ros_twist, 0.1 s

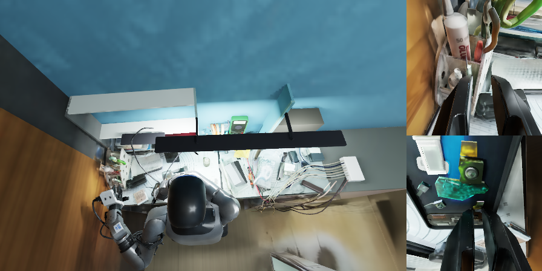R 123 199 18, 13 31 -94, -92 38 0, 8. L 150 363 159, 90 22 -37, 24 -97 1, 17. Camera -25 -38 1046, 42 -2 -91, -6 -100 -1

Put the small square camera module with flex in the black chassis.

right_twist: {linear: {x: -0.007, y: 0.011, z: 0.019}, angular: {x: 0.03, y: 0.06, z: -0.03}}
right_gripper: {position: 0.020}
left_twist: {linear: {x: 0.000, y: 0.000, z: 0.000}, angular: {x: 0.00, y: 0.00, z: 0.00}}
left_gripper: {position: 0.017}
